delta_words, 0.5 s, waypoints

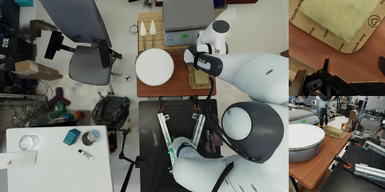R 283 790 329, 0 100 0, -80 0 -60, 85. Camera 844, -8 99 8, 100 8 0

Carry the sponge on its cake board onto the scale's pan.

R right 2 down 34 tipnear 1 open 1
